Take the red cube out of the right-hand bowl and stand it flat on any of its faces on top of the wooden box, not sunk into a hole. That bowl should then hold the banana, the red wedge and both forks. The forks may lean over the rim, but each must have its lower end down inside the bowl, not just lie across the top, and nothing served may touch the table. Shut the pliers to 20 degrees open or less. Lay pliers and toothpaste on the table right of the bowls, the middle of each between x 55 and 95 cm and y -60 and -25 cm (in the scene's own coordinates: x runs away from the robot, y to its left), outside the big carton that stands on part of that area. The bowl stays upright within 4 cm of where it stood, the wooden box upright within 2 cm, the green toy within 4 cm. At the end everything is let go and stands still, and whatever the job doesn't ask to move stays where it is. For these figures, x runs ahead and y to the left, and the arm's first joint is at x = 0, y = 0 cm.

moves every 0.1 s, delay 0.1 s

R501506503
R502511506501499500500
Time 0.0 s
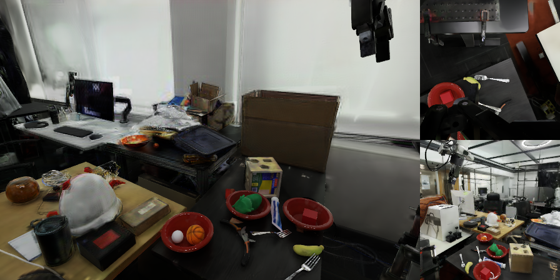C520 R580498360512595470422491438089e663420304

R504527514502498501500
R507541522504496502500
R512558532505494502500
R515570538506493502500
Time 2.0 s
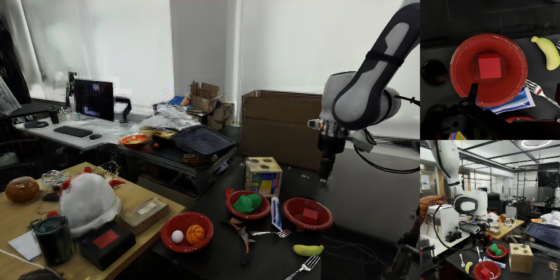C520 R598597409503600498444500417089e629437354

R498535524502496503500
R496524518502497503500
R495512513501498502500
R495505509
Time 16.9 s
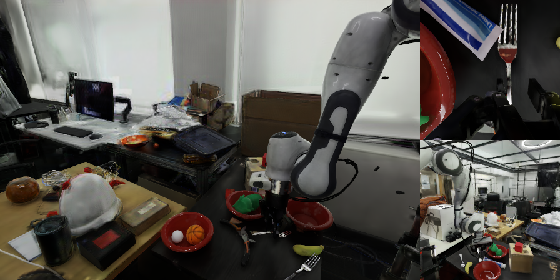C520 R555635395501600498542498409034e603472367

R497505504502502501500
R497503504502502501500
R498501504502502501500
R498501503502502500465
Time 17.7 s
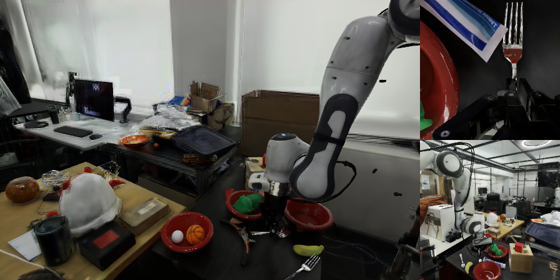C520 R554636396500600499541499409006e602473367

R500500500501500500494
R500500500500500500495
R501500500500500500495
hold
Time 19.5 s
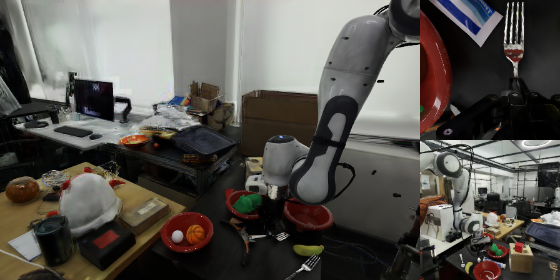C520 R550636391500600500542500409005e599474365

R494493497
R496487500
R497480501
R497463500
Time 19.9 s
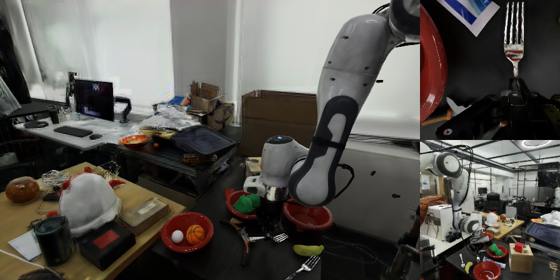C520 R549635391500600501542501409005e599472363

R500448498
R507430497
R515417496498501498495
R539430506497487498495
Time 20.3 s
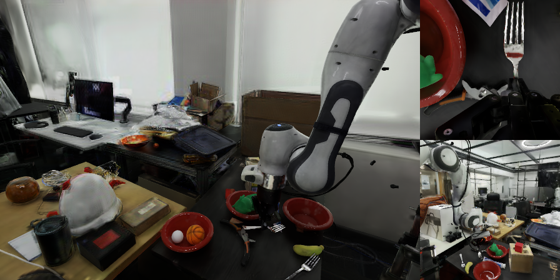C520 R546621393498600502541503409005e604464363

R561448514496472499495
R581472523495460500495
R591489529494454501495
R586505527494454502495
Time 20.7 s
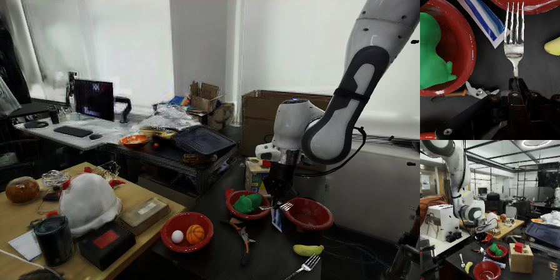C520 R564610402497600499567501425005e619453367

R575515524494455502495
R548527513496468502495
R523539503497480501495
R502542496497489501495
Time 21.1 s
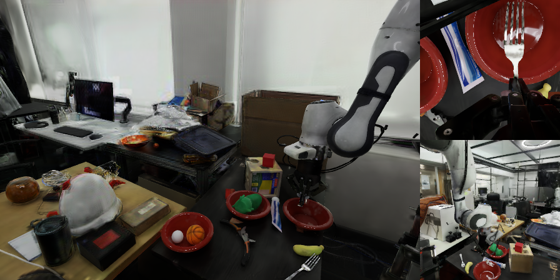C520 R586616409497600494587500451005e633456376

R491542496499493501495
R490534501500495501495
R492527504501496501495
R494516506501497501495
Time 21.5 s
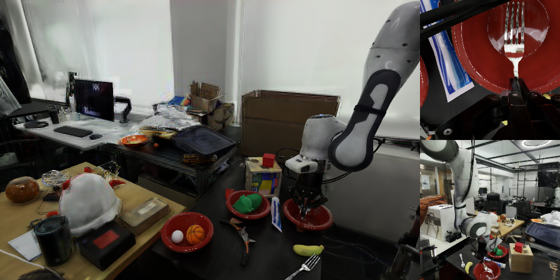C520 R584627407497600492589499454005e632463380

R496508506
R497503506501498500518
R498501505501498500518
R498501504501498500517
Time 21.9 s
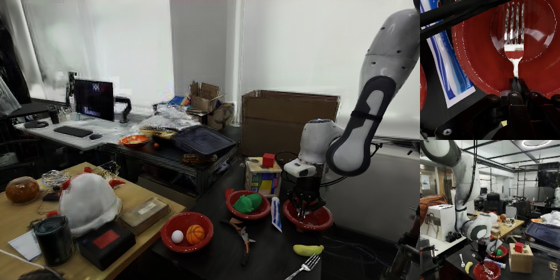C520 R584628408497600493589500454015e631465381

R498501503500498500508
R498501502
R499502502
R499502500
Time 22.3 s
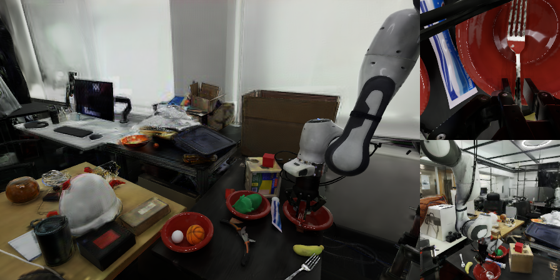C520 R583628409497600493590500455023e631466381

hold
hold
hold
hold
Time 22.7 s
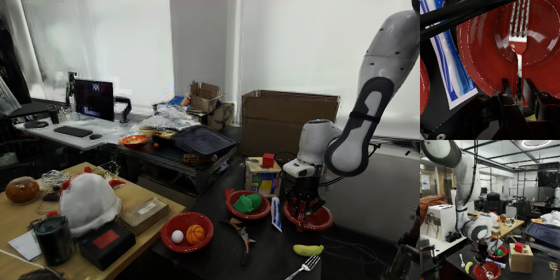C520 R583629408497600493590500456023e631466381

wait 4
R501493500
R501487500
R502469501
R503452502
R496448481503506498529
R489450457506513496529
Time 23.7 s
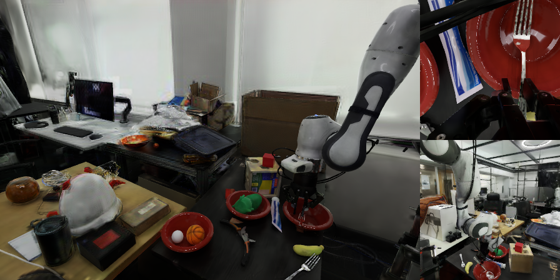C520 R581622410496600493590501456026e629461378

R482464432509521493529
R475477421512526491520
R480484438511521494511
R479489441511522494500
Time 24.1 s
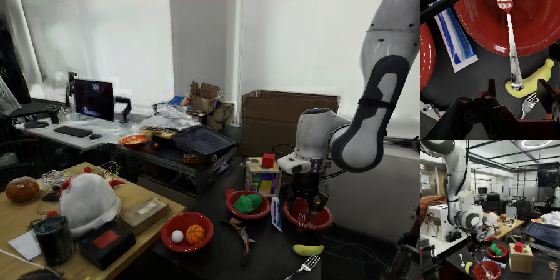C520 R574616390505600501580497441055e617453364

R479494443511526494500
R480499445511527494500
R479502444510526494500
R484506452508522494500
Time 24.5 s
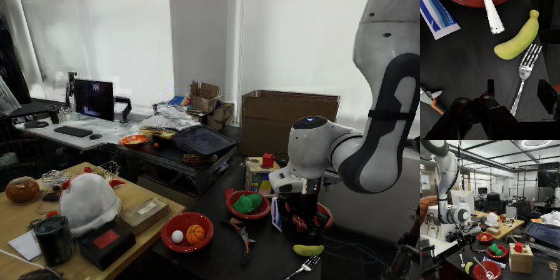C520 R566617372513599509566498425055e601451346

R489509463506519494500
R494509480505515496500
R497508492504512497500
R500506501503509498500
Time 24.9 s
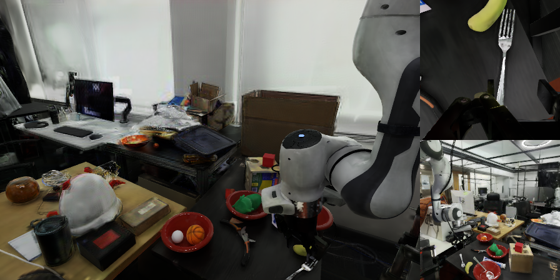C520 R562619360519597512555499417055e595452335

R501503504502507499500
R502502505502505499500
R502500504501504499500
R502500503501504500500
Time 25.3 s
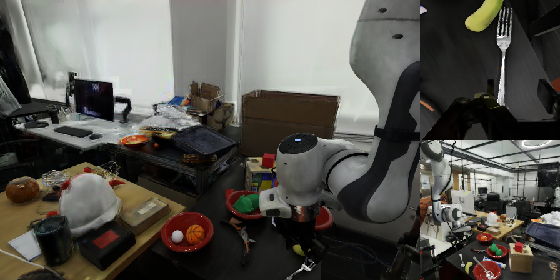C520 R562619360521597512553499416055e594453334

R501500503501504500500
R501500503501503500500
hold
hold
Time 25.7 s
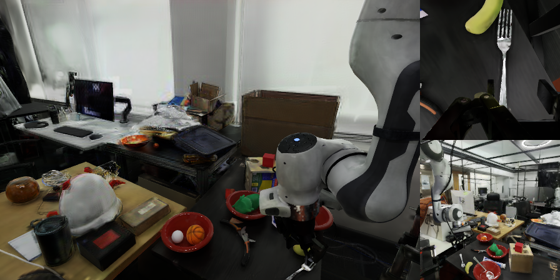C520 R562619361521597512551500414055e594453335

hold
hold
hold
R501505500500500500493
R501511502500500500493
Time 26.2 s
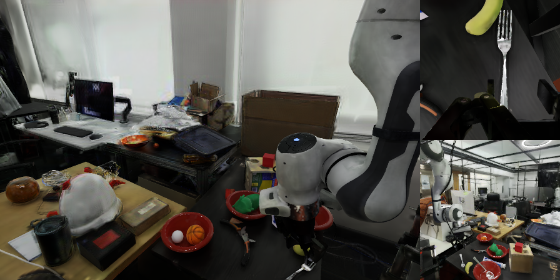C520 R562620361521597512551500414053e593454335

R503523504500500500482
R504533506500500500487
R504539507500499501489
R502542506
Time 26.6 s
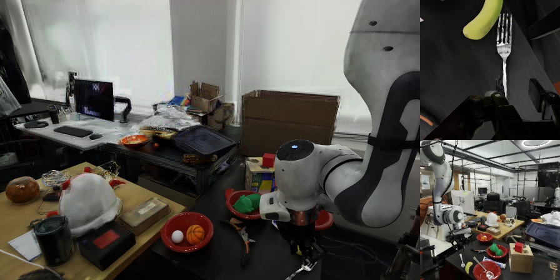C520 R565626362524596512550499413035e590459336

R501540506500499503500
R501538505500499503500
R499530504500499503500
R498524503500499503500
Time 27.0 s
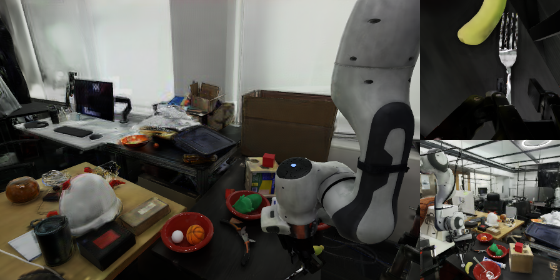C520 R567636364524596512550498413034e586467337

R496517502500499503500
R496513502500499504500
R495508501500499504500
R496505500500499503500
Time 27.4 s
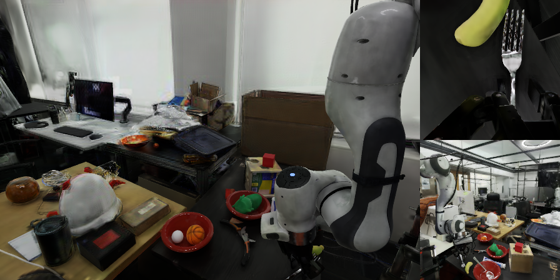C520 R567641365524596512550499413034e584472338

R496503500500499503500
R496502499500499503500
R497501499500499503465
R497501499500499503465
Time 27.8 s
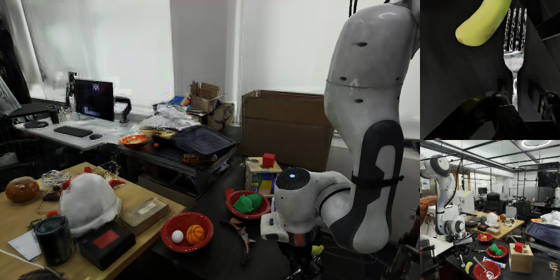C520 R567641365523596512550499413031e584472338

R498501499500499503469
R500501499500499502478
R501500499500499501488
R502499499499499500495
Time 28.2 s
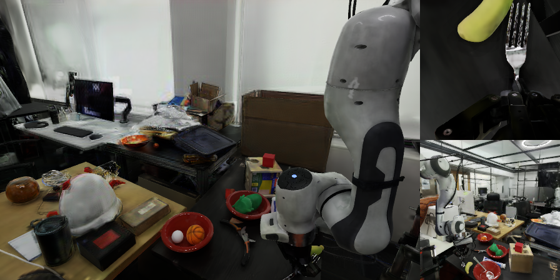C520 R566641365521597513551500414005e583473338

R502499499499500500495
R502499499499500500495
R502499499
R502499499
